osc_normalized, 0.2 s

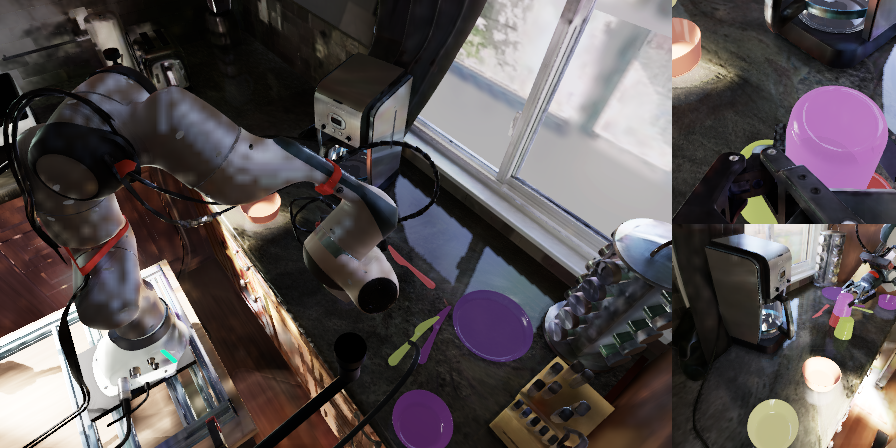R 491 -114 138, 38 74 -56, 89 -46 0, 65. Camera 107 -614 915, 37 54 -76, 82 -57 0

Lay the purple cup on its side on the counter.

[0.000, 0.000, 0.121, 0.000, 0.000, 0.000, 0.44]
